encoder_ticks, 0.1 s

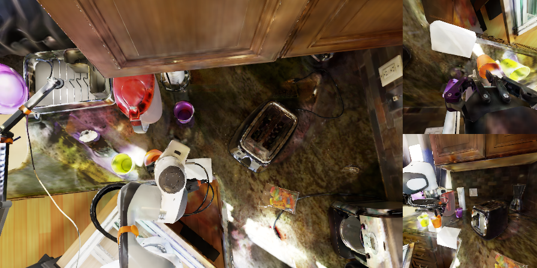R joints 49 -38 -28 -169 -8 148 -27, 308 191 114, 9 28 -96, -85 52 7, 35. Camera 306 18 1211, 14 12 -98, 64 -77 0
2604,1614,1730,120,1953,3728,1743,35

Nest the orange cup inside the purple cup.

2631,1609,1690,128,1979,3720,1703,35
